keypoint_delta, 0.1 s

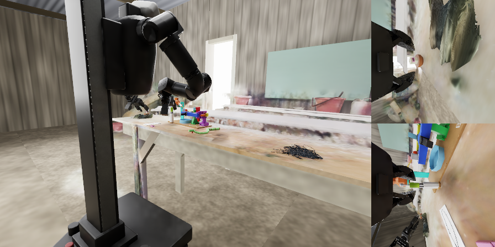R -106 148 1417, 10 49 86, -99 -1 12, 35. L -386 212 1784, 36 70 61, -87 1 50, 75. Camera 258, 0 18 98, 100 0 0

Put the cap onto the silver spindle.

R500500500504500500496500501 L501504503498501501504500493
